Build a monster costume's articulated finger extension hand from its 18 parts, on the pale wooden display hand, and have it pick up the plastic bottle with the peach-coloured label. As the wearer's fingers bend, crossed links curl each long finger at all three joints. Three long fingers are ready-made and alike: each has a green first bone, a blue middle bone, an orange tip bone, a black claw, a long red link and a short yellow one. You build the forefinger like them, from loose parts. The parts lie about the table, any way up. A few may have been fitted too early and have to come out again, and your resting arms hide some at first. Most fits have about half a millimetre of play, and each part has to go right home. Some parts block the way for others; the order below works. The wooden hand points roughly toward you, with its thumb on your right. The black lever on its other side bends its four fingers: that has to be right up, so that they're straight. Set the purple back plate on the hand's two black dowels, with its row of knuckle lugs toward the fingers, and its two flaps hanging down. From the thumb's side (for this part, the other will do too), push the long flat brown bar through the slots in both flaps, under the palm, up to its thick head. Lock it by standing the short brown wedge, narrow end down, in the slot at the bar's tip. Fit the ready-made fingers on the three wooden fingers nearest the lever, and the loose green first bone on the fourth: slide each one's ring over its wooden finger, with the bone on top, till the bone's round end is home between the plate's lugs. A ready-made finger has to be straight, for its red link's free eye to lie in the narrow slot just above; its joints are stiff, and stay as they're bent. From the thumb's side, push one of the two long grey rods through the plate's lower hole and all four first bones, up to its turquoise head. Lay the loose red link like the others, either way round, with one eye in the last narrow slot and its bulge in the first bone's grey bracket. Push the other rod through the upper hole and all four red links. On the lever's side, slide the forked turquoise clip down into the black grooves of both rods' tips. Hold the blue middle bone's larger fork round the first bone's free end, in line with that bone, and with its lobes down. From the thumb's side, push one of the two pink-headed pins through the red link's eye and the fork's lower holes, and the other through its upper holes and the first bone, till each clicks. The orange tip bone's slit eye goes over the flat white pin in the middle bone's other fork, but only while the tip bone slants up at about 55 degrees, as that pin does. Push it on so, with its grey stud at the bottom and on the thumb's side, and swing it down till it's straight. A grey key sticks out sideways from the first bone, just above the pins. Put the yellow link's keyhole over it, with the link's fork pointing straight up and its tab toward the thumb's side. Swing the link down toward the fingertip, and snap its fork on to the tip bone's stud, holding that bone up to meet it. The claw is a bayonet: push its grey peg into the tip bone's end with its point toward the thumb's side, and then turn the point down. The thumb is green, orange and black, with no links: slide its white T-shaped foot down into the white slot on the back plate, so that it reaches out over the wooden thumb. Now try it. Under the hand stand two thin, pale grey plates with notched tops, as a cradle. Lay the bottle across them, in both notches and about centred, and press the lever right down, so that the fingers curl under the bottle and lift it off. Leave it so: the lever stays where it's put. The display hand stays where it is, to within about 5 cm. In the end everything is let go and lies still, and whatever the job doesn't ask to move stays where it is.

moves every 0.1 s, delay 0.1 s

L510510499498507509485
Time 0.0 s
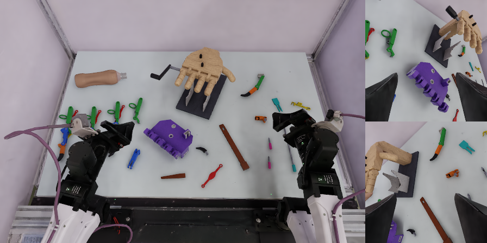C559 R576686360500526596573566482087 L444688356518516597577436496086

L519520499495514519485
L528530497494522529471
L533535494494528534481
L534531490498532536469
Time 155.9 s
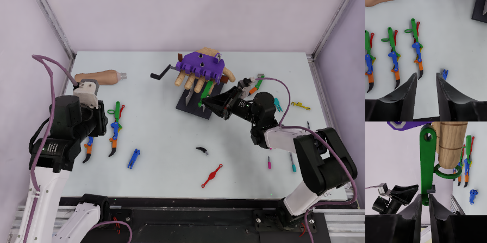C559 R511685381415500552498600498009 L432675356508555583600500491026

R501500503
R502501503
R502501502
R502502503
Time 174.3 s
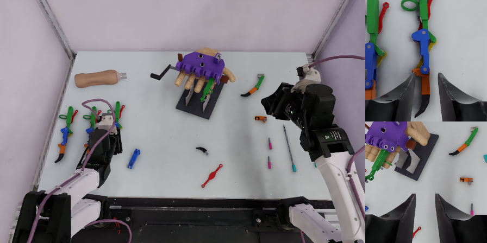C559 R560670367476543587594534509028 L427729367493549587600504505032

R534516462490501472500 L498501499
R528514467491501477500 L498503498
R519511477493500485500 L498503498
R512509485494501491500 L499502498
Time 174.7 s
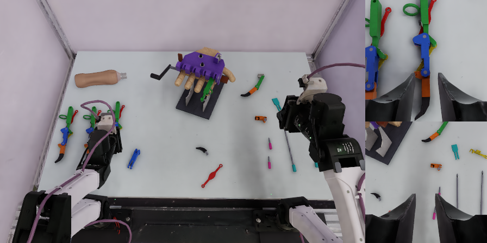C559 R569671357489553584599509507028 L427729368493547588600504506032

R507507492496501495500
R503505495497500497500
R502504496
R501503497
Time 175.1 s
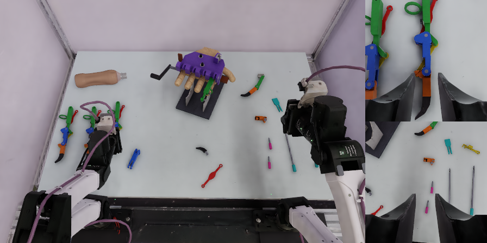C559 R572673355493556583600504506028 L427729368492546588600503507032

R500503498
hold
hold
hold
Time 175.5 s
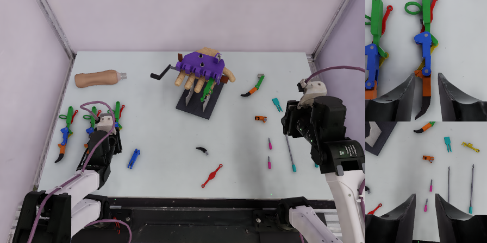C559 R572673354493557582600503506028 L427729368492546588600503507032

hold
L500503510
L499506518499500500500
L499505519
L499497525
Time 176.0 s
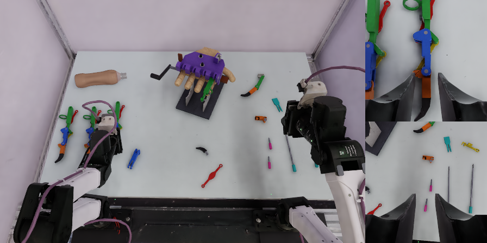C559 R572673354493557582600503506028 L426733368491551586600504507032

L500485530506501499500
L500485531507501500500
L500488525505501500500
L501490520505502500500
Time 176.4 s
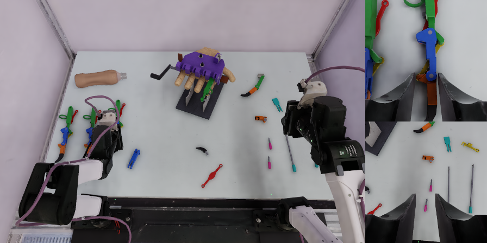C559 R572673354493557582600503506028 L426735372490552585600504509032

L500491519504502500500
L500492520504502500500
L501492519504502500500
L501493517504502500500
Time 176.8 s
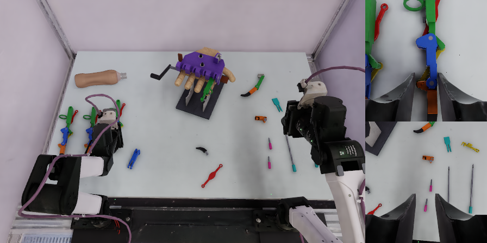C559 R572673354493557582600503506028 L425736375490552585599504509032

L501495516504502500500
L501494515504502500500
L501494513504502500500
L501494510503502501500
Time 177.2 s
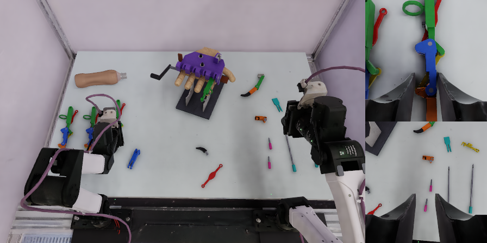C559 R572673354493557582600503506028 L426736377490550586600503509032

L501494508
L501494508
L501494507
L501494507
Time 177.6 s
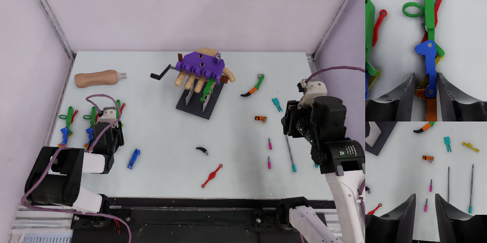C559 R572673354493557582600503506028 L426736377490549586600503509032

L500495507
L500496505
L500498502
hold
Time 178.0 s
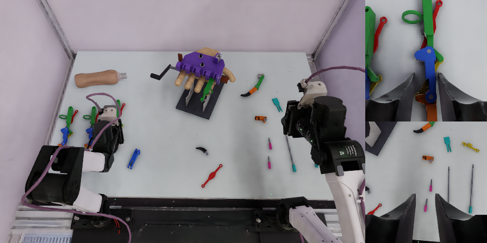C559 R572673354493557582600503506028 L426735379491548587600504508032

L500500499499500499468
L500500499499500499468
L500500499500500500480
L500500499499499500486
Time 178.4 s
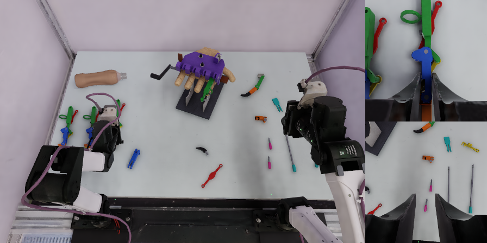C559 R572673354493557582600503506028 L426735379492548587600504507014

L500500499499499500486
L500500499499499500486
hold
hold
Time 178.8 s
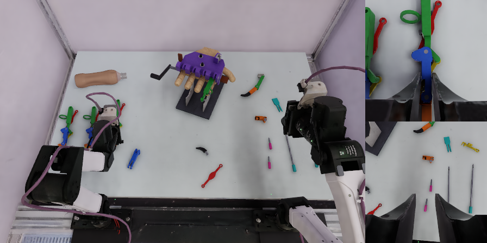C559 R572673354493557582600503506028 L426735379492548587600504507014

hold
hold
hold
L499489500
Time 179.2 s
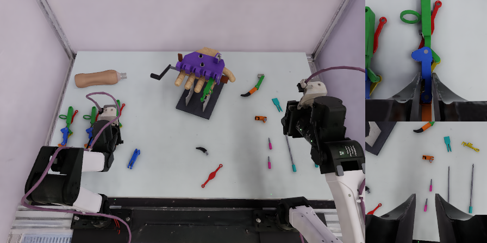C559 R572674354493557582600503506028 L426735379492549587600504507014

L499478500
L500470499
L500468500
L500485497
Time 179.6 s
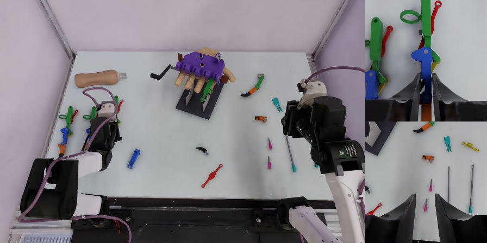C559 R572674354493557582600503506028 L425727380491546588600504508014

L500501495496500500490
L501510494495501500490
L501509496497500499490
L501506498
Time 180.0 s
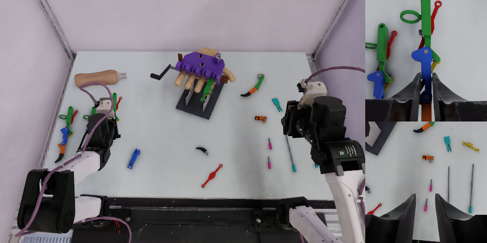C559 R572674354493557582600503506028 L425723379491547588600504508014

L501504499
L501504500
L501504500
L501504500
L501502500
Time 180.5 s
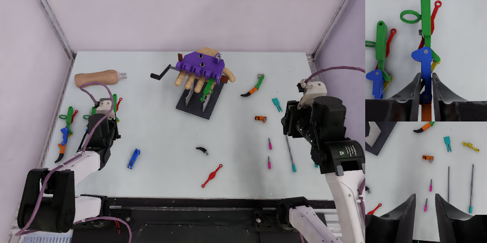C559 R572674354493557582600503506028 L425724379491548587600504508014

hold
hold
hold
hold
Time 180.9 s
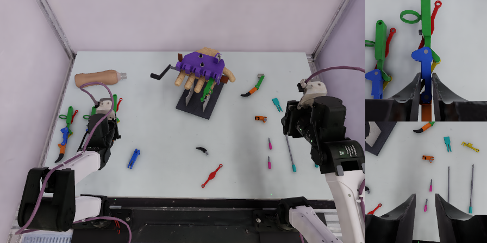C559 R572673354493557582600503506028 L425725379491548587600503508014

hold
hold
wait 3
L511490497502502492490
L521480495505503483490
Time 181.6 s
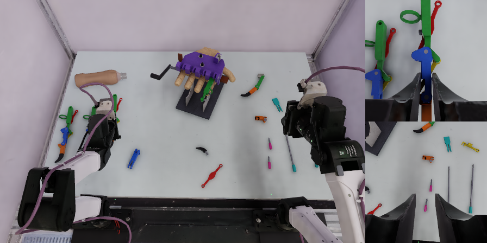C559 R572673354493557582600503506028 L425725379491548587600503509014

L537465488507505471490
L549455481508507461490
L557452471504510455490
L559456462500513452490
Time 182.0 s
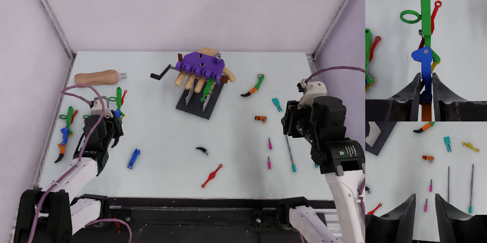C559 R572673354493557582600503506028 L434712377505537593597477504014

L558462454495516451490
L557465450491518451490
L556467448487520452490
L556467448484523453490
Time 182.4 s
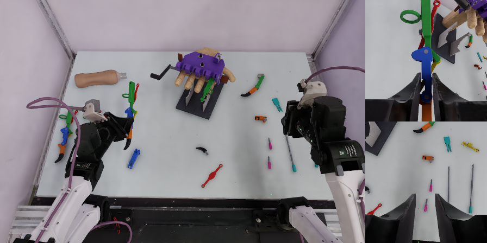C559 R572673354493557582600503506028 L449694366532522592576436489014

L558466456481525454490
L559462465479526456490
L564465488479525461490
L567462510482523465490
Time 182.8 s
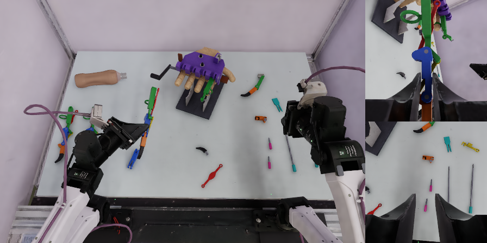C559 R572673354493557582600503506028 L466685354560514579539409487014

L567466525488518470490
L565467531493514472490
L549474527500509477490
L535473526507505481490
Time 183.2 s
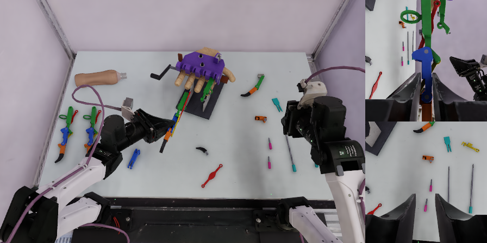C559 R572673354493557582600503506028 L487689360576519562517402509014

L519478524510501486490
L512484524510499490490
L505483522510497493490
L501480520509495494490
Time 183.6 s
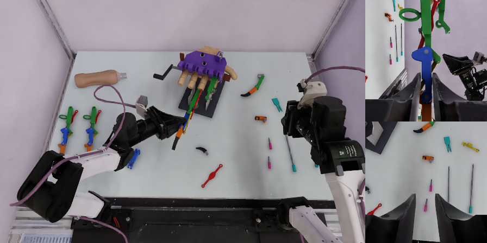C559 R572673354493557582600503506028 L495691363583510555507401509015

L498478518508494496490
L497478517507494496490
L497482517506494497490
L497483517505494498490
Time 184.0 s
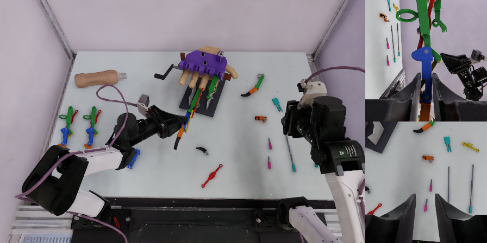C559 R572673354493557582600503506028 L496690363583506555504400505015

L497486516504494499490
L497492515502494500490
L496497514500494500490
L496499514499494501490
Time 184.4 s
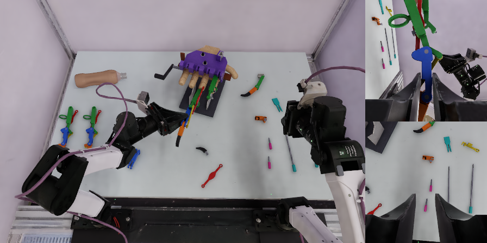C559 R572673354493557582600503506028 L496686364584502555501400501015

L496499514499494501490
L496500513499494501490
L495503512498494501490
L495505512498494502490
